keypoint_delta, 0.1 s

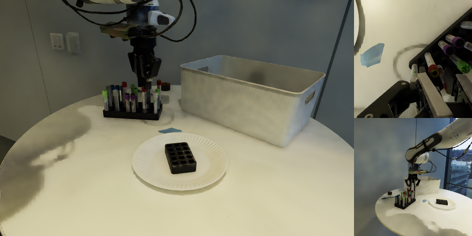R -94 230 705, -1 100 -1, -67 1 74, 30. Camera 346, 1 44 90, 100 -3 0

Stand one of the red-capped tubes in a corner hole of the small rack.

R499516496497500507503499500
